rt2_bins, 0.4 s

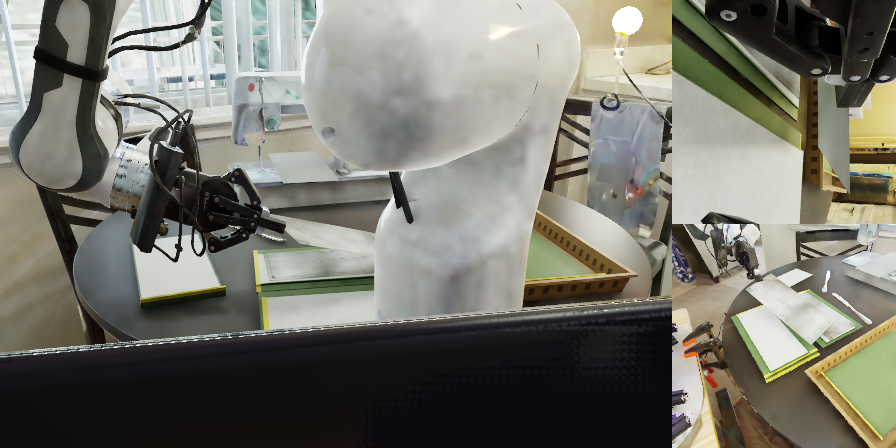R 407 106 137, -3 -93 -36, 7 -36 93, 1. Camera -407 143 433, 93 -14 -34, -15 -99 0

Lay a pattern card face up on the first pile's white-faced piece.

0 118 136 125 131 130 106 254
